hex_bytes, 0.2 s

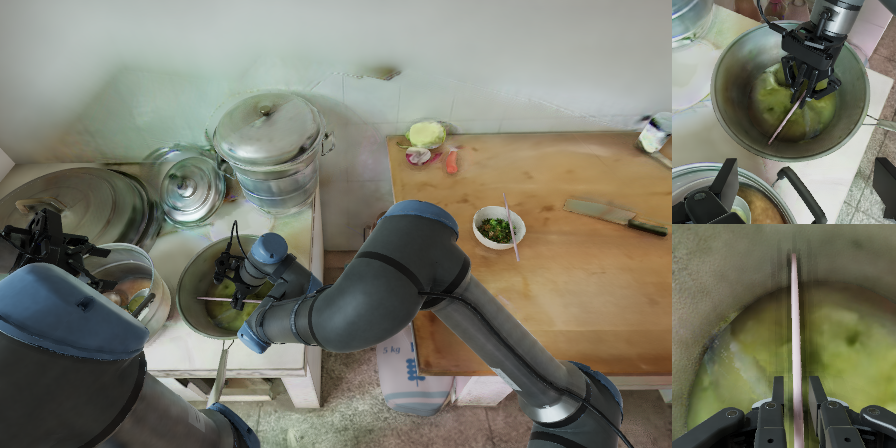R -322 958 514, -50 87 4, 8 0 100, 19. L -504 665 432, 53 79 30, 49 0 -87, 88. Camera 1011, -2 77 63, 100 3 0

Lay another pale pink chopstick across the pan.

8A87FE69A800800800C91800800800800800800012
